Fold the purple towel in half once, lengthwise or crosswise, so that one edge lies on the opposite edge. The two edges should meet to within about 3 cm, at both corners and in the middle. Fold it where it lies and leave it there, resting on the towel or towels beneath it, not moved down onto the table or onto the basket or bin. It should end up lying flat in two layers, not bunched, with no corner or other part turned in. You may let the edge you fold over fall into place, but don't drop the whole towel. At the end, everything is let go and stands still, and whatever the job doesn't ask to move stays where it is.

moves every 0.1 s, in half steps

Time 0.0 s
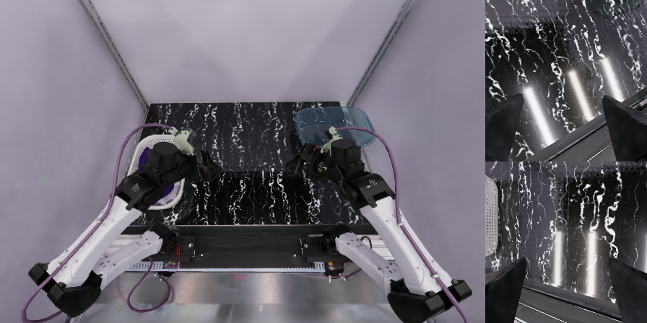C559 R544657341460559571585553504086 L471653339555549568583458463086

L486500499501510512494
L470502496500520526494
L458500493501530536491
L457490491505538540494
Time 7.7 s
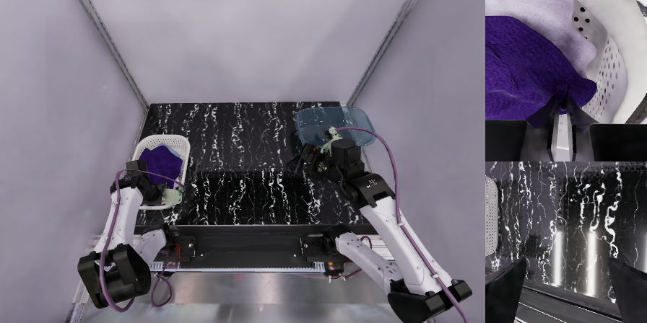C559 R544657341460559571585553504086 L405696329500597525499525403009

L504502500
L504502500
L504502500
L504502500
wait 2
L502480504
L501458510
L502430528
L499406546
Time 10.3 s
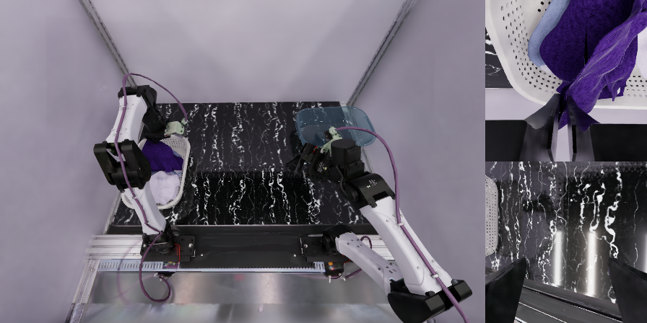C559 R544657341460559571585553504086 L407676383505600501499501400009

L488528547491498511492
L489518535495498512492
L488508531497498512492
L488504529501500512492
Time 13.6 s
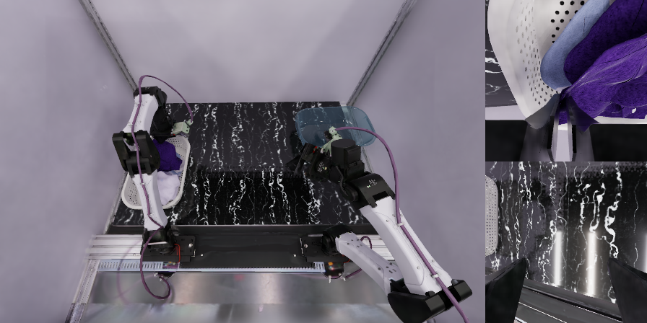C559 R544657341460559571585553504086 L406688391500600491500491400009

L498498506
L498498506
L498498504
hold
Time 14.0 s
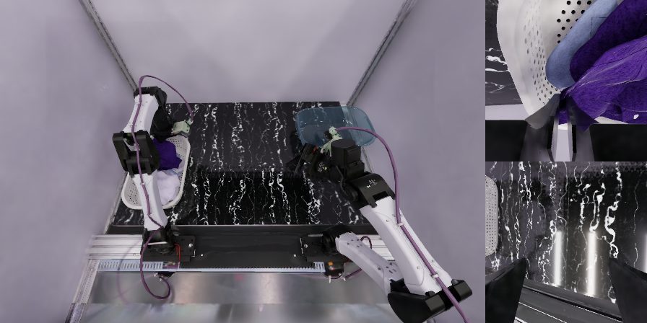C559 R544657341460559571585553504086 L406688393500600494500494400009

L498498496
L499496486494500500492
L499494482492500499492
L499494488492500499514
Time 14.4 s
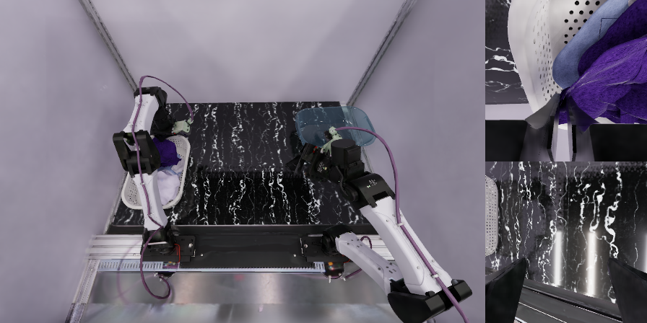C559 R544657341460559571585553504086 L406688394500600496500496400009

L498494494492500499507
L500490500496500500514
L500476496
L501434492510500501508
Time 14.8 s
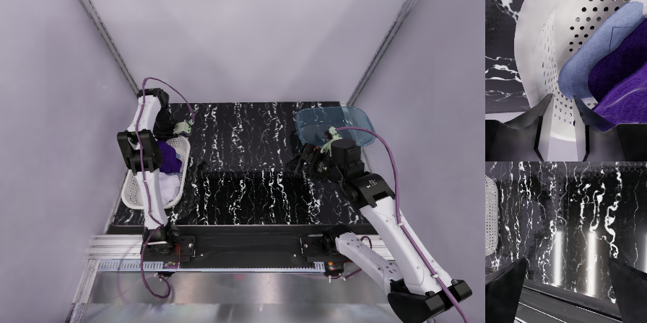C559 R544657341460559571585553504086 L405692397500600494499494400023

L501408492518498501500
L506378476528498500521
L513340465540498501520
L511352467536498501540
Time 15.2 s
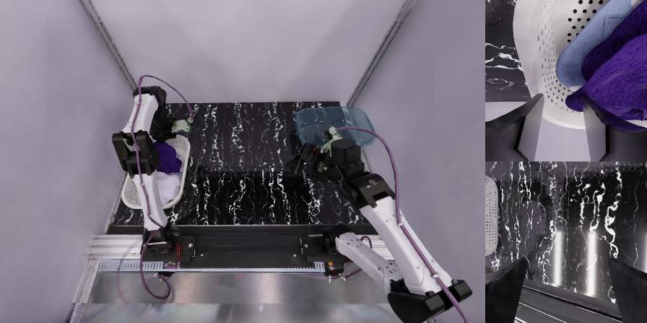C559 R544657341460559571585553504086 L406684395500600501499501400047

L529344458540498499540
L546358443536498499534
L571378415530498498513
L583370404530496498500
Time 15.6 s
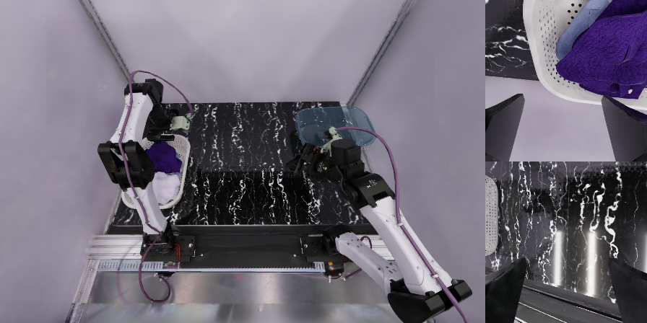C559 R544657341460559571585553504086 L413668388500599515497515401085

L560394426526494498500
L528426452518492499500
L498462472510490501500
L487482481504488502500
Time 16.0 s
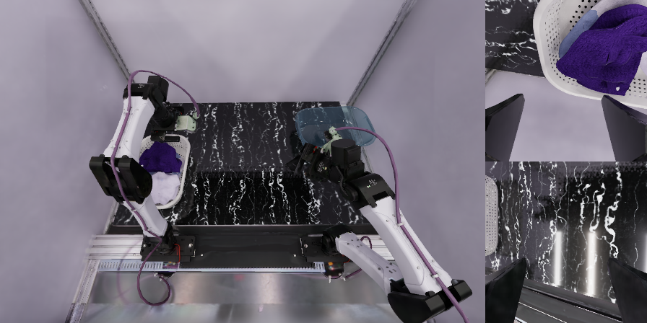C559 R544657341460559571585553504086 L420660382502597523495523403085

L487480481504490502500
L487476483504490502500
L489476483504492502500
L489476483504494502500
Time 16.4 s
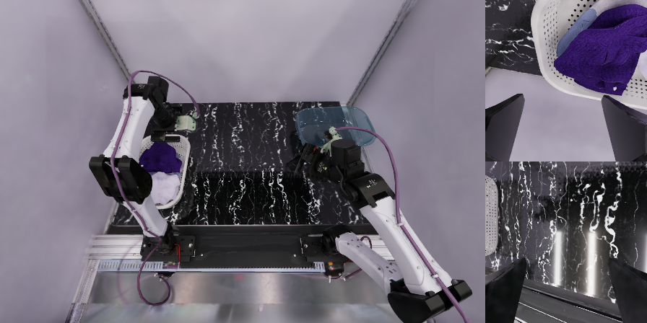C559 R544657341460559571585553504086 L420659382501597524498524403085

L491480485
L495488488
L498500494
L500508498
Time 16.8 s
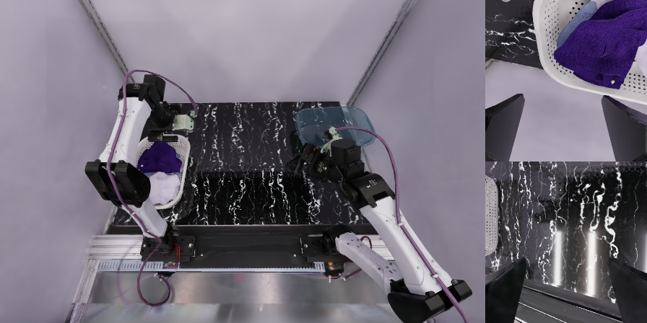C559 R544657341460559571585553504086 L419656380500596526499526404085

L502508500
L502508502
L502508504
L502508504
L502508504
L502506504
L502506504
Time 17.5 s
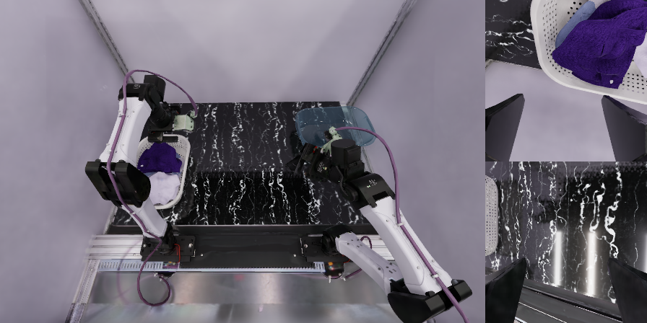C559 R544657341460559571585553504086 L419656380500597525499525403085

L502506504
hold
hold
hold
